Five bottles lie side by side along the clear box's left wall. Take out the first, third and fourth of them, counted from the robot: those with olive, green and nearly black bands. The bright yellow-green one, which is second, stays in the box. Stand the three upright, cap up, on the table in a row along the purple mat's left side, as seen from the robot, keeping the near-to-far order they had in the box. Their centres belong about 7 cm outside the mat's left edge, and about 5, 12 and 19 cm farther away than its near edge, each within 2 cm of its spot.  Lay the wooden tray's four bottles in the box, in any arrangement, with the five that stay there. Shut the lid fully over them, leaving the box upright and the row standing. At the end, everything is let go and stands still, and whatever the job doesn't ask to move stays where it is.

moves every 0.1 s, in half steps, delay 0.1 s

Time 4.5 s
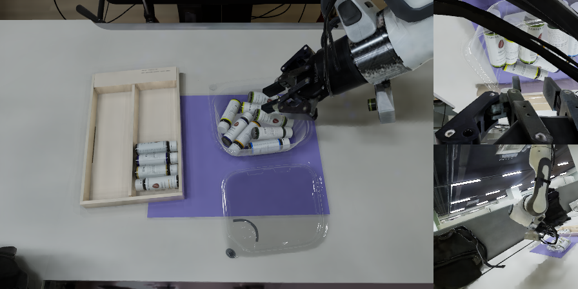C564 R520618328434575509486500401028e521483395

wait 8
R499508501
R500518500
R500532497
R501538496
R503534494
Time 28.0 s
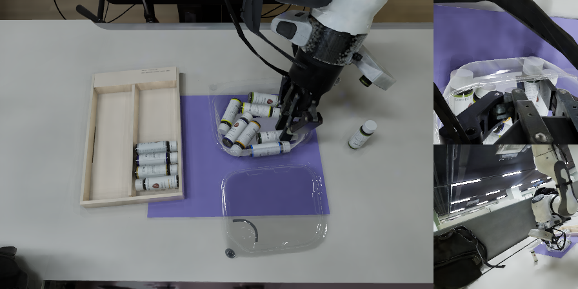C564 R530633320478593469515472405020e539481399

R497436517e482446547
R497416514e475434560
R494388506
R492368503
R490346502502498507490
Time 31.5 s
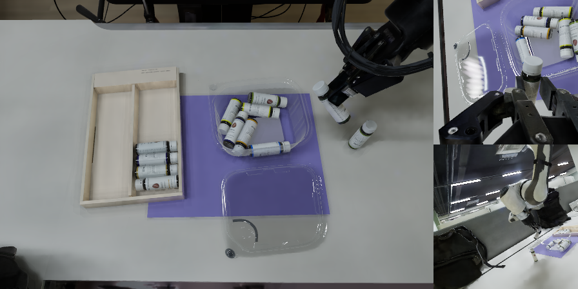C564 R545601317442578475511537592020e538471411

R569468436518476554490
R571468438519478552490
R570474440519478552490
R566478441519480552490
R557494444519480552490
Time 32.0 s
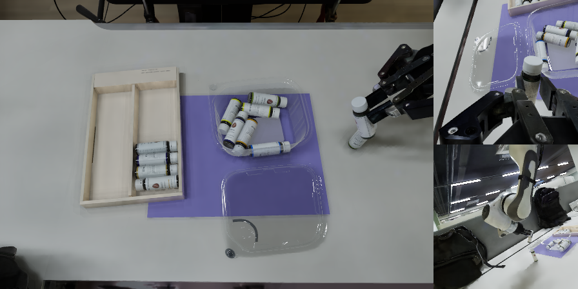C564 R557601310425559471486527595020e552485403

R550508448519482552490
R543522450519482552490
R539528451519482552490
R535532456518486548490
R532534459515488545490
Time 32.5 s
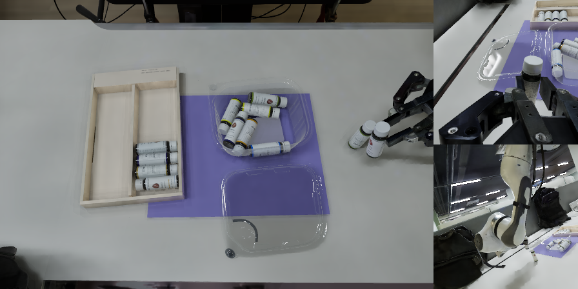C564 R564611305414537464466511593020e564505398

R524532464512494534490
R517526469509498523490
R511516474506502514490
R507496476504504510490
R505486480504504507490
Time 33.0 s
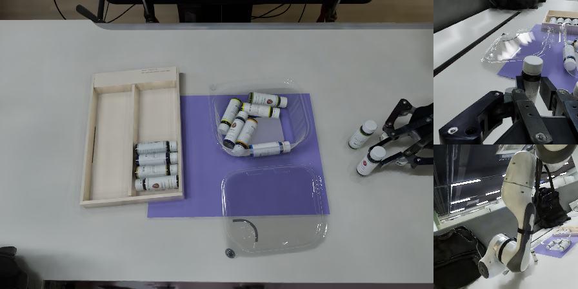C564 R565624302412527461460502591020e570522397

R507480484504506504490
R507478487504506504490
R508482489503506503490
R507486490503506503490
R507492493504504501490
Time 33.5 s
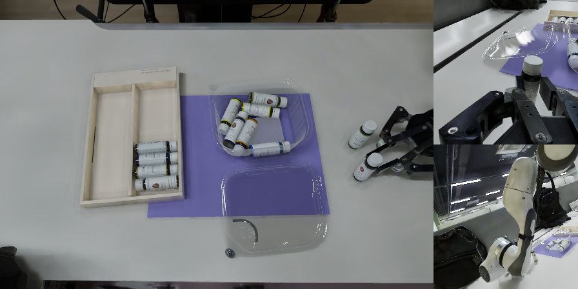C564 R565625301412525461460502592020e571527396

R507498493504504501490
R507500493506504500490
R507500493507504498490
R507498493507506498490
R506498494506506497490
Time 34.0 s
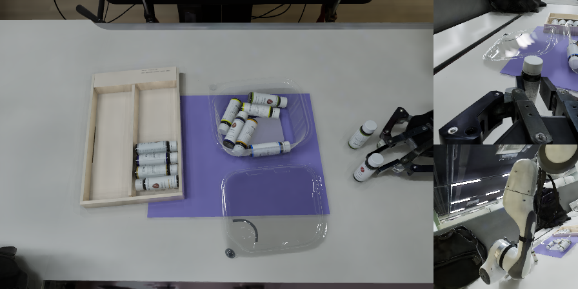C564 R566625300411523460460502591020e571529396

R506498494506506497490
R506498494507504496490
R506498494507504496490
R506498494507504496490
R504498496507504496490
